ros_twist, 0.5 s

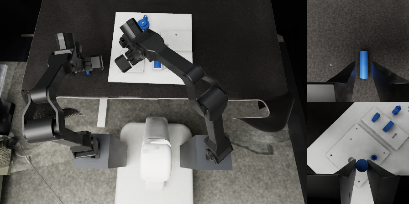R 387 82 92, 36 30 -88, 64 -77 0, 13. L 360 306 53, 44 7 -90, 14 -99 0, 22. Camera -46 -7 838, 29 1 -96, 1 -100 0

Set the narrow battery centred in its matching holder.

right_twist: {linear: {x: -0.007, y: 0.028, z: -0.067}, angular: {x: 0.00, y: 0.00, z: 0.06}}
right_gripper: {position: 0.008}
left_twist: {linear: {x: 0.001, y: -0.003, z: 0.001}, angular: {x: 0.00, y: 0.00, z: 0.00}}
left_gripper: {position: 0.022}
